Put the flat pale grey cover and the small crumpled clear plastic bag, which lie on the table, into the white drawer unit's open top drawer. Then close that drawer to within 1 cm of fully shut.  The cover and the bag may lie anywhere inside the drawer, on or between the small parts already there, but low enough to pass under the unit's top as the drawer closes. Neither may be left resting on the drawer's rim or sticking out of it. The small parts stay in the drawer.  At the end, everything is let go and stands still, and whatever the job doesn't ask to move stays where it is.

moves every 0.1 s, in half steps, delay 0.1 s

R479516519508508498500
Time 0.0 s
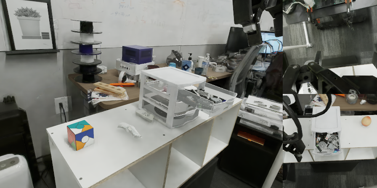C523 R564508339534592481416520450088e636430285

R461532537516516497500
R431558568527530494500
R408576587537538492500
R393588601541546493486
R386594606546548494486
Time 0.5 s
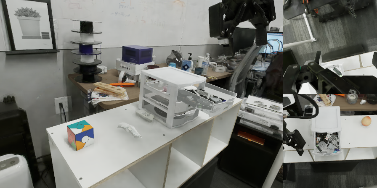C523 R555518349533594491410529469086e630432291

R384594609547552498468
R387594610549554502478
R387592610548554506460
R389592612549554508467
R389590614546554513460
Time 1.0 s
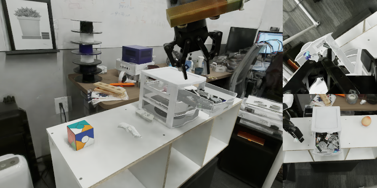C523 R534539370532594512406530513041e614441307

R390590616546554515466
R389588620543554519465
R389588620542552522474
R387588622540550524484
R388588624538550525493
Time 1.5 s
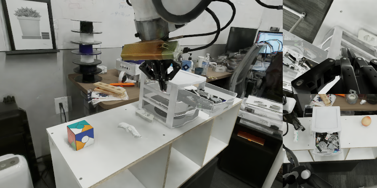C523 R517556390526593527413510548000e599456317

R390592626538550527500
R392594626539550530500
R413600619539550530500
R432602611539550530500
R455588587529536522500
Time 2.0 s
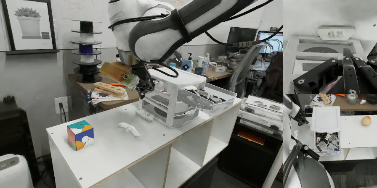C523 R504573408520590538431486571000e589472323

R474570567519522514500
R481536543512510508500
R482508530507504505500
R484492520507502503500
R485488516505502503500
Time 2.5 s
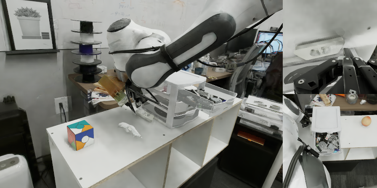C523 R502583414519589542438478575000e584483326

R488490513
R492494510
R495498507
R497500505
hold
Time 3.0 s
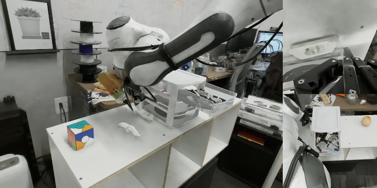C523 R501582416518588543439476575000e584484326

hold
hold
R504498499
R504498499
R504498499
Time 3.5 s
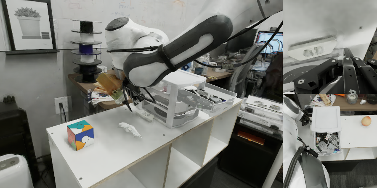C523 R501582416518588543439476575000e584485326

hold
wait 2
R505512505
R508522510
R512532516
R510538518
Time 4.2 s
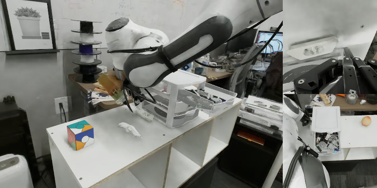C523 R502584417520588543439476576000e584486326

R506538519
R500536520
R496526517
R493516514
R497510503
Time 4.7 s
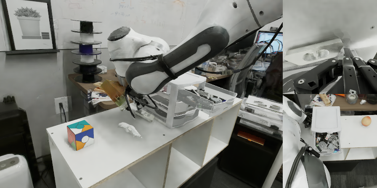C523 R504589418521588543439478576000e583488327

R503506493
R506506478497496505500
R511506465495498505500
R509502449489498504500
R507496435485498505500
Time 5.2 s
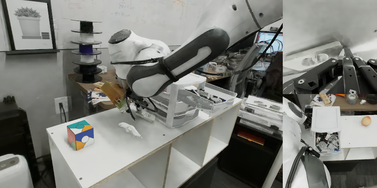C523 R505590416521588542439478576000e584487327

R502492424481498508500
R500494416477500509500
R500494414473502510500
R502496416473502508500
R505496417471500508500
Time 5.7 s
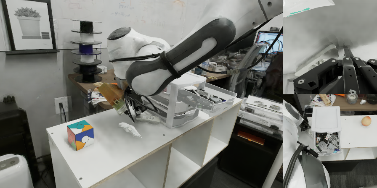C523 R503591406518592534440483578000e584483325

R507496417471500506500
R507494421472500504500
R508494425474498504500
R510468441480498504500
R513444454484498503500
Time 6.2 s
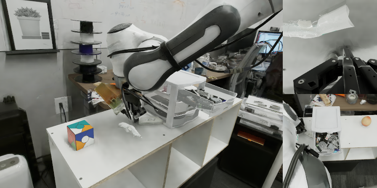C523 R501591395517596524442490581000e586479325

R530440469484504503528
R546444476480508504528
R560460477478514505540
R569470477477516507540
R562478474479514507540
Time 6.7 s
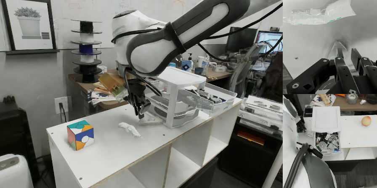C523 R507583395517597517448495585031e590473325

R553480472483510506535
R536484470487506505526
R522486469489502504517
R512488469491500504508
R508490472493498504500
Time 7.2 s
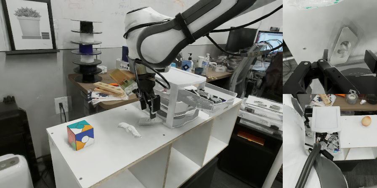C523 R512582395517598511453498588067e594469327

R509492474493498504500
R509490476493498504500
R508490482495498503500
R506492489
R503498495
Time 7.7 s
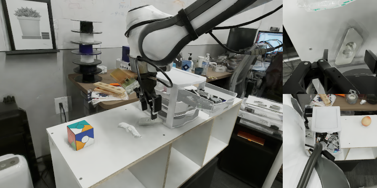C523 R514580391516598508453500588067e595467326

hold
R496506501
R495506503
R495504503
R495502505
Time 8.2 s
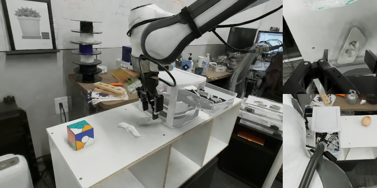C523 R514580391515598508452500588067e595466326

R497502505
R497502503
R497502503
R497502503
R488504513500522500500
R480504523500544500500
R480520529500554500500
R482536532499554496500
R491554522501538496500
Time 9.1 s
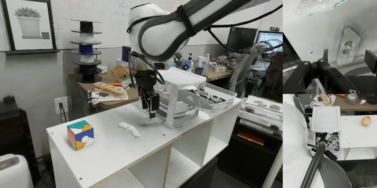C523 R512581394514599504471500596067e594469327

R495562515501522494500
R497560507503512493500
R497552505503508495500
R493532508503506497500
R491516508506506499500
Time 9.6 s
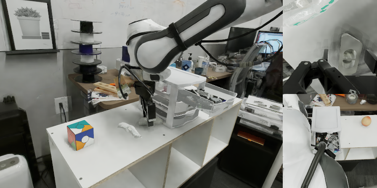C523 R513591395516599501478502598067e592476330

R492506510506506499500
R491502508506506499500
R493502508503506497460
R493502506503504497460
R495504503503504497460
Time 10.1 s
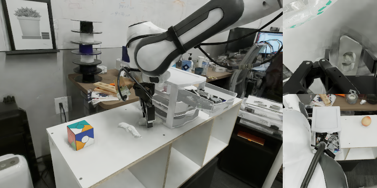C523 R512591396516599503479501598053e591477330

R496504501502502498460
R500504500502502498460
R504504499500502498465
R497478495500500498465
R488450492498500498465
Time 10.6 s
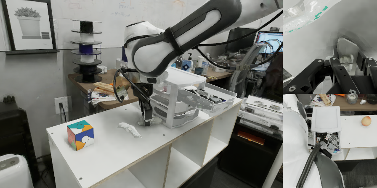C523 R511591396517598504481499598035e590477329

R480408476504496501490
R474370463509490502490
R485346442511488502490
R501330428513486501490
R529330424514486499490
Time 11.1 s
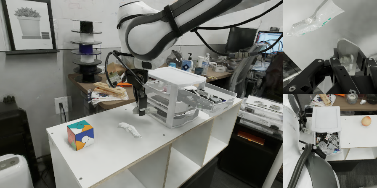C523 R503570390513599509476494597035e593467322

R553334425516484499490
R585344439518480498490
R609352448522478499490
R641378470525472501490
R661402488526466505490
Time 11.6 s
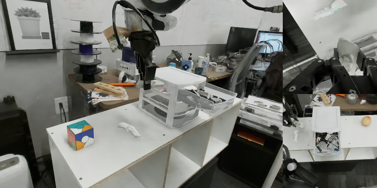C523 R510545383511597520468485594035e603450312

R680444510524460507490
R693478522522458509490
R695514521520458508490
R689536515518458508490
R670548500514458507490
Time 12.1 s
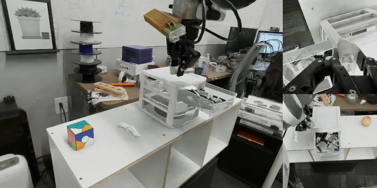C523 R541541393499594533451471582035e624435302

R651552490511460506490
R619542481509466502490
R593532474508472500490
R557514471506478501490
R533502470506482501490
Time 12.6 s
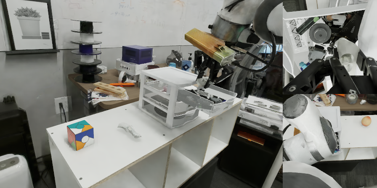C523 R558549395493593535442468575035e632432298

R521494473506486501490
R515492476506488499490
R515492476504490499490
R516494478504490499490
R516496478504492499490
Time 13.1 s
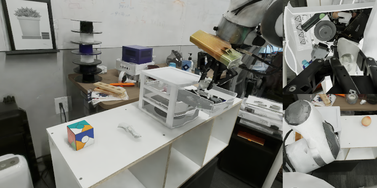C523 R558549394491593536440466572035e634432297

R515498483502494500490
R510500488
R503502495
hold
R495504503
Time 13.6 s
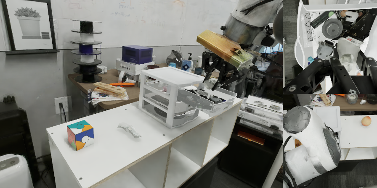C523 R561548391490592537438466570035e636431294

R495504503
R495504505
R495504505
R495504505
R495504505
R495504505
R495502505
R495502505
R497500503
hold
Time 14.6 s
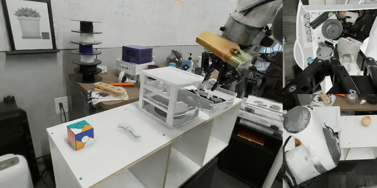C523 R560549391490593537438466570035e636431295

hold
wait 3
R498510500
R497522505
R495532507
R494540510
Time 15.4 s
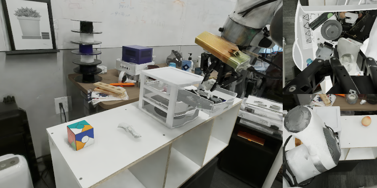C523 R560551391490593536438466571035e634432296

R493540514
R493538516
R495526513
R498514511
R500506510504500499514
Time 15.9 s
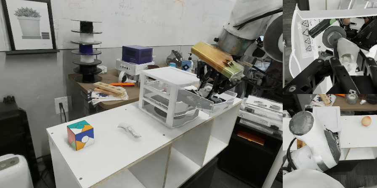C523 R559557392490593535438467571035e632433300

R502500508504500499509
R504498507504500499509
R503500505
R503476497503494495500
R502452489502486491500
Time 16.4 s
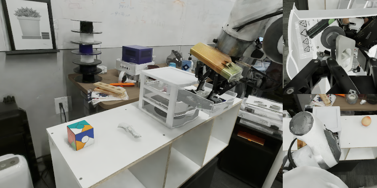C523 R558556393490593536437466570044e631433300

R476436474502462481500
R455426454500442471500
R423438435496426464500
R400452425492420463500
R388480426490418461508
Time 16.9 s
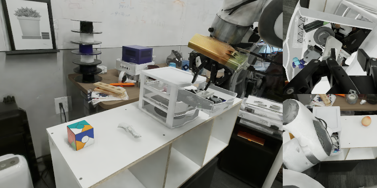C523 R549547388492593536414476544044e630433298

R382502435487416460508
R377534451483416461510
R373556462479414461505
R366578476476414466508
R359590483475414469500
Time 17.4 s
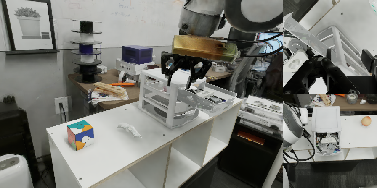C523 R527550379497596527400498494057e620438303

R355600490472416473500
R351604493469416478500
R359606493464416485500
R370606495461414490500
R407592497468432495500
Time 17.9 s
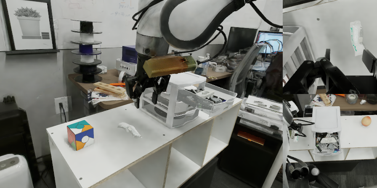C523 R504568377500599511417506444060e603454318

R438580499475450497500
R464548495481470498500
R479518488485482499500
R484496483489490498500
R490486480491492498500
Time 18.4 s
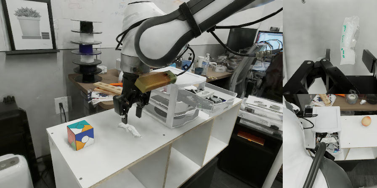C523 R497580380499600503429502430060e596467327

R491486477491494498500
R495488478491494498500
R496492482494496499500
R498496490
R501500494
